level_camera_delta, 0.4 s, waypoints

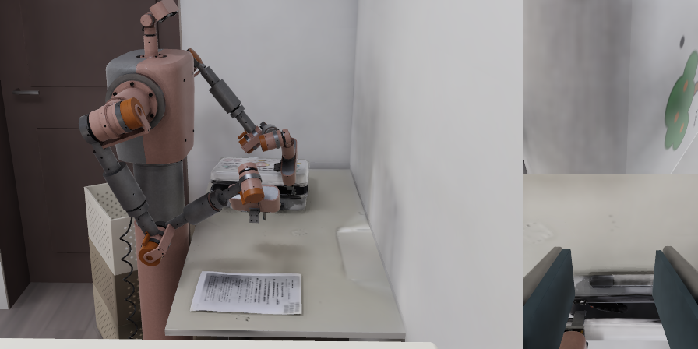R -10 744 1678, 9 74 66, -99 0 13, 32. L 107 755 2042, 9 73 68, 9 -69 72, 78. Camera 879, 0 34 94, 100 0 0

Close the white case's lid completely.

R500499501500500500499 L498502495500500500500
